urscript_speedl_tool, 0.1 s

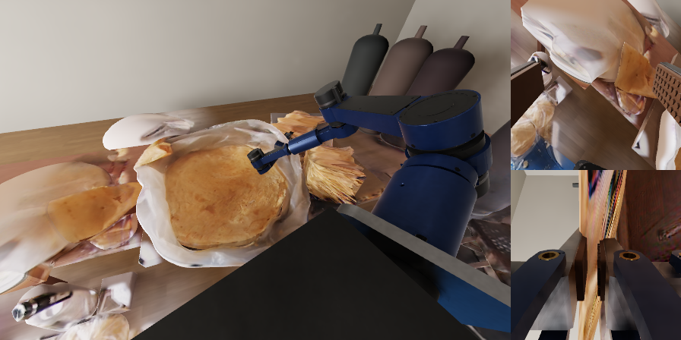R 208 544 840, 50 1 87, 0 100 -1, 6. L -642 247 -36, -42 64 65, 54 -39 74, 75. Base. Head -32 44. Camera 646, 1 70 71, 100 -1 0

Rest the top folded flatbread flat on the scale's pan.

speedl(in_tool([-0.001, -0.008, -0.004, 0.00, 0.00, 0.00]), a=5) # right
rq_move(185) # right
speedl(in_tool([0.000, 0.000, 0.000, 0.00, 0.00, 0.00]), a=5) # left
rq_move(0) # left
set_base([0.000, 0.000, 0.00])
set_head([0.00, 0.00])
